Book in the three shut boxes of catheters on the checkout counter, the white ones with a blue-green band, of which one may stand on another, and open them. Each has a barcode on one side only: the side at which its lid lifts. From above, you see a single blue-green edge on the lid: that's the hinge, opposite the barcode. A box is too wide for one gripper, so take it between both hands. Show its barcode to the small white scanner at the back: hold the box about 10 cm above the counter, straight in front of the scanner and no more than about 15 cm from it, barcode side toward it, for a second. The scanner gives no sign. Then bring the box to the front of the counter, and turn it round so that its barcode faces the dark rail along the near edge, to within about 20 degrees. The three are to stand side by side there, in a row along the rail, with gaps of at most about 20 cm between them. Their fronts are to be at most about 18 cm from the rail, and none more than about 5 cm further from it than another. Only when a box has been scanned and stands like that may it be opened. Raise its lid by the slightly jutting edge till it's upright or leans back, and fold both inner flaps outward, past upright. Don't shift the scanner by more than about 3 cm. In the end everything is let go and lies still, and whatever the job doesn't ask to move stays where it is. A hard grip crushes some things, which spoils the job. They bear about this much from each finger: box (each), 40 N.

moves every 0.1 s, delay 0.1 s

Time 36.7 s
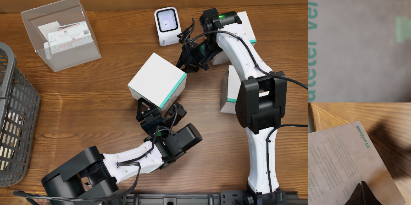C571 R508699343431568475567573511000 L485696314459528587530594484062

R444479458483491515500 L529483499519489473500
R443483456482491515500 L528488499518490477500
R442487455481491515500 L528493499517491481500
R447498454480493515500 L528499503516495485500
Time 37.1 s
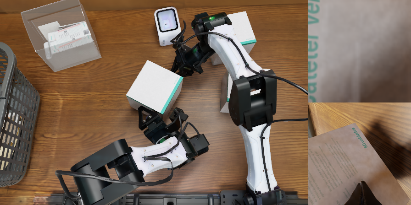C571 R504703340433566467568573508000 L485698308449529581530594485062

R453505453480495515500 L528502509515499489500
R457504457482497516500 L524501514515503492500
R460501460484498517500 L521498516515506496500
R462499463485498517500 L521496519515508497500
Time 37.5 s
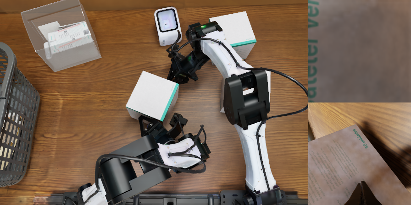C571 R501712337432563462566575505000 L485707304442534574535593485062

R464497464485498516500 L519494520516509499500
R467498465485498514500 L519491520516509500500
R469500464485498512500 L519491519515508501500
R470497463485497510500 L519489519514507500500
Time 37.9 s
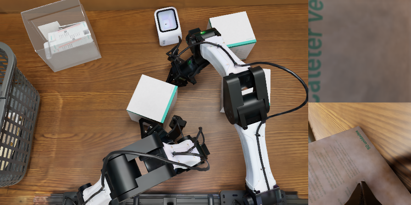C571 R501716337429560463563578504000 L485712304443534574537592486062

R470496463485496509500 L519487519514507499500
R470495463486495508500 L519485519514507499500
R471495464486495508500 L519485519513507499500
R471496464486495508500 L519485519513507499500
R470495464486495508500 L519485519514507499500
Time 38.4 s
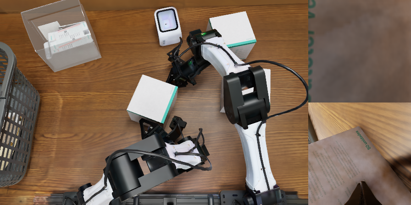C571 R501717337427558463561579502000 L485713304443534575536592486062

R470495464487495507500 L519485519514507499500
R471495464487495507500 L519485519514506499500
R471495464487495507500 L518485519513506499500
R471495464487495507500 L519485519513506498500
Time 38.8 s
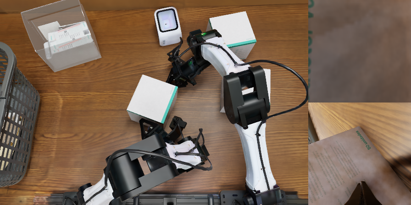C571 R501717337427557463561579502000 L485713304443533575535593486062

R471495464487495507500 L520484519513506498500
R471495464487495507500 L520484519513506498500
R476490474491496507500 L516490514509505497500
R480484484496498507500 L513496510506503496500
R485480497500499507500 L508501504503501495500
R490476509504501507500 L504505498501499495500
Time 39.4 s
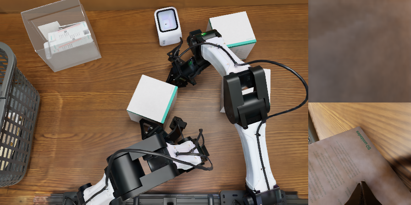C571 R500716337427557464561579502000 L485714303443534575536592486062

R495476519502502505500 L500501488501499495500
R501479528499503502500 L496497477500499496500
R511488529501504498500 L490481474491501501500
R519498524504503495500 L489466478484502504500
